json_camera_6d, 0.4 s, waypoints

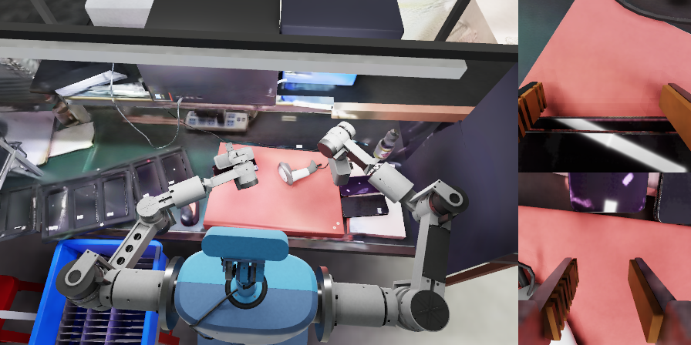R 282 16 1158, 10 47 88, 11 87 -48, 30. L -115 -62 1258, -19 -7 98, 94 -31 16, 67. Camera 1151, 0 -48 -88
{"right": {"position": [0.282, 0.016, 1.158], "rotation": [0.988, -0.149, -0.037, 0.114, 0.870, -0.480], "gripper": 0.030}, "left": {"position": [-0.115, -0.062, 1.258], "rotation": [-0.289, -0.949, -0.123, 0.938, -0.306, 0.161], "gripper": 0.067}}

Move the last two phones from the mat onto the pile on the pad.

{"right": {"position": [0.282, 0.016, 1.158], "rotation": [0.988, -0.150, -0.037, 0.114, 0.870, -0.479], "gripper": 0.029}, "left": {"position": [-0.107, -0.039, 1.245], "rotation": [-0.340, -0.930, -0.138, 0.912, -0.362, 0.193], "gripper": 0.068}}
